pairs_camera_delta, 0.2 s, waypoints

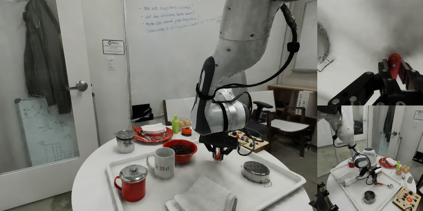R 268 233 744, 13 89 43, -88 -9 46, 17. Camera 446, -1 -97 -25

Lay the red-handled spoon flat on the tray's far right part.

position x=-8 y=+7 z=+6 rotation rx=-0.1 ry=-1.1 rz=+1.0 grip=-17
